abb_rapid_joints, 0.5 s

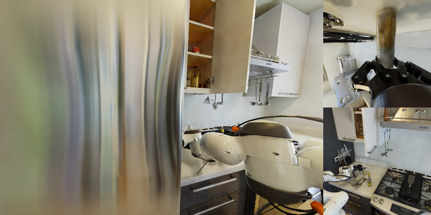R joints -94 -82 102 -106 -20 151 110, 723 132 130, 68 -73 -10, 73 68 0, 55. Camera -61 706 444, 94 -34 -9, -33 -94 2
MoveAbsJ [-93.9,-81.6,101.6,-106.0,-19.9,150.8,109.8], vmax, fine, tool0;
g_MoveTo 55.4;

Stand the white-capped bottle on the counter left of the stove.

MoveAbsJ [-93.6,-81.6,101.5,-106.2,-20.1,150.6,109.5], vmax, fine, tool0;
g_MoveTo 80.1;
